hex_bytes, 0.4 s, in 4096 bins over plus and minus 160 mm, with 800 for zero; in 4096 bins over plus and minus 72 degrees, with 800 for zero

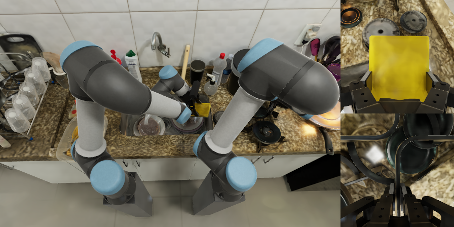R 564 918 579, 10 99 -13, 63 4 78, 7. L 148 872 561, 58 80 -17, -28 0 -96, 65. Camera 998, 0 85 52, 100 0 0

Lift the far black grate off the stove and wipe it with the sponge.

7C17D172D7FD8007FCFFB800800800800800800B31
